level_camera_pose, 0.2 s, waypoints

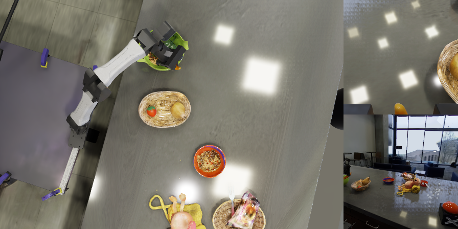R 11 1327 332, 61 67 -41, -57 2 -82, 16. Camera 1439, 0 100 10, 100 0 0
R503832333561567459443502418016

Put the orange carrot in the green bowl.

R503832333561568459443502418034
